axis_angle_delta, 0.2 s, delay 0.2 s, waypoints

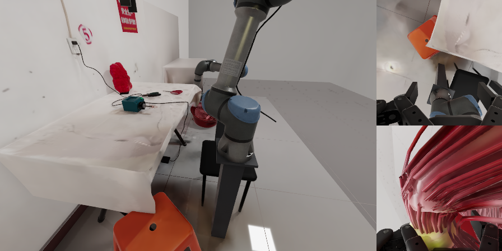R 161 -1121 355, -55 -57 -61, 57 28 -77, 72. L 334 512 1215, 0 0 -100, 31 -95 0, 86. Camera 121 932 1159, 14 -84 -52, -99 -16 0

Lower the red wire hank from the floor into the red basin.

right position: -0.8 -1.7 -1.7; rotation: 0.55 -0.62 0.56 3.2; gripper: 7.2
left position: 0.0 -0.1 -0.1; rotation: -0.74 0.60 0.32 0.3; gripper: 8.7
